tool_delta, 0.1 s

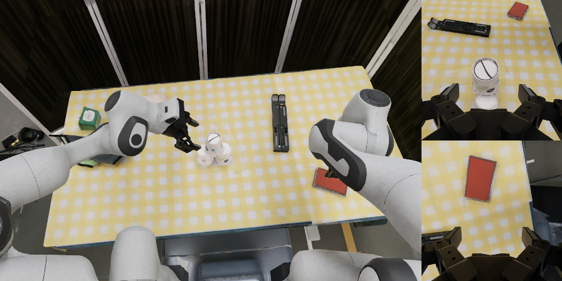R 358 912 398, -3 100 -7, -16 -8 -98, 85. L -69 916 506, 66 75 7, 10 0 -99, 85. Camera 1121, -2 88 47, 100 2 0

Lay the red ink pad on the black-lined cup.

R522484535497501507500 L487516470497506503501
